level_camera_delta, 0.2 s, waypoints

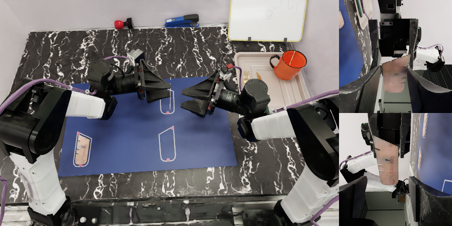R 45 559 328, -93 2 38, 1 100 -3, 68. L -15 555 358, 99 0 16, 0 -100 2, 39. Camera 702, -1 90 44, 100 1 0

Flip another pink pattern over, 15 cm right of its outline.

R473490505507499502493 L500500500500500502495
